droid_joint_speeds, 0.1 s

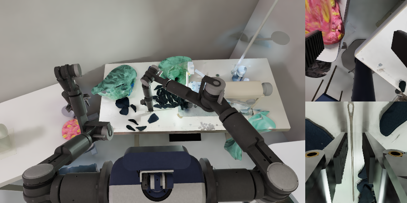R joints -13 113 1 -30 77 85 -41, 488 19 28, 0 -6 -100, 100 8 0, 17. L joints -129 -105 89 -104 22 146 -32, 446 415 147, -8 0 -100, 65 -76 -5, 74. Camera -44 3 1221, 44 0 -90, -2 -100 -2

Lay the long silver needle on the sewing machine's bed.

[-0.11, -0.01, 0.15, 0.02, -0.23, 0.00, -0.05, 0.78, 0.00, 0.00, 0.00, 0.00, 0.00, 0.00, 0.00, 0.01]
